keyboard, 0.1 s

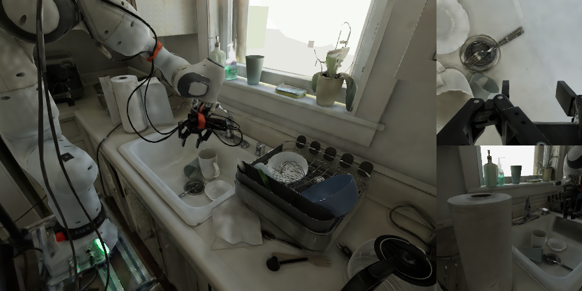R -119 474 746, -32 95 2, -91 -30 -28, 53. Camera 577, 0 54 84, 100 1 0

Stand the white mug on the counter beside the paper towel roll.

> d4 f10 w7 i3 q2 l1 x6
